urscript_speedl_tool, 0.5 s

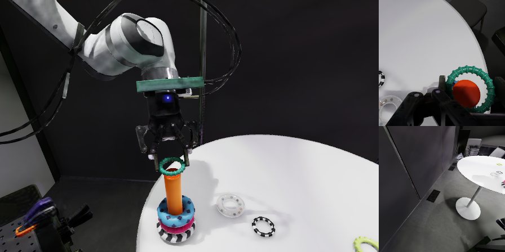R -42 317 385, 14 77 -63, -97 -1 -23, 64. Camera 536, -1 49 87, 100 1 0

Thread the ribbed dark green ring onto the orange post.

speedl(in_tool([-0.018, -0.001, 0.023, 0.00, 0.00, 0.00]), a=5)
rq_move(185)
